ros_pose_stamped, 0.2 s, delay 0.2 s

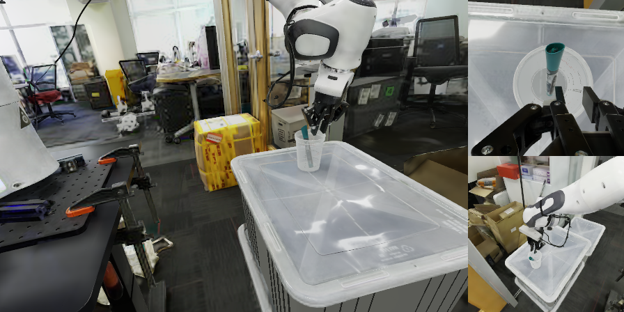R 729 102 130, 3 39 -92, 100 -1 3, 27. Camera 328 -520 386, 19 89 -42, 96 -25 -9
pose: {position: {x: 0.7294, y: 0.1017, z: 0.1297}, orientation: {x: -0.695, y: -0.690, z: -0.154, w: 0.131}}
gripper: {position: 0.0270}

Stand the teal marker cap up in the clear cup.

pose: {position: {x: 0.7121, y: 0.0642, z: 0.1872}, orientation: {x: -0.692, y: -0.693, z: -0.140, w: 0.144}}
gripper: {position: 0.0266}
